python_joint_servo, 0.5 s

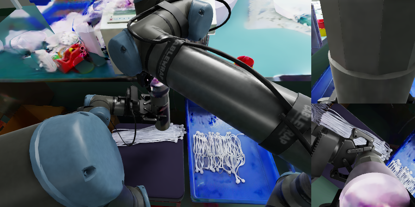R joints -39 -96 -82 -94 91 11, 434 61 245, 0 1 -100, 64 -77 -1, 78. L joints -67 -90 -134 -74 25 121, 440 49 80, 16 -93 -34, -98 -17 0, 78. Camera 1 0 700, 60 11 -79, 7 -99 -9
right.servo_j([-0.679, -1.672, -1.423, -1.637, 1.592, 0.191])
right.gripper.move(0.078)
left.servo_j([-1.165, -1.577, -2.335, -1.298, 0.429, 2.107])
left.gripper.move(0.078)

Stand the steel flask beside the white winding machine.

right.servo_j([-0.679, -1.674, -1.487, -1.572, 1.592, 0.191])
right.gripper.move(0.039)
left.servo_j([-1.165, -1.577, -2.335, -1.298, 0.429, 2.109])
left.gripper.move(0.037)
